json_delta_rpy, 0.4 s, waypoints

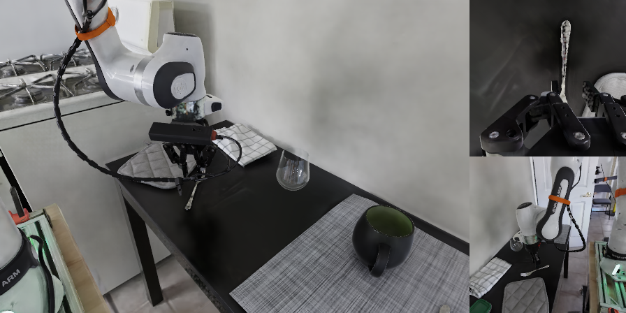R 419 108 62, -1 0 -100, -66 75 1, 32. Camera 109 -438 507, 54 65 -54, 77 -64 0

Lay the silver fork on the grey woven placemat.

{"arm": {"position": {"x": 6.3, "y": 1.8, "z": -50.6}, "rotation": {"roll": 0.0, "pitch": -0.7, "yaw": -0.3}}}
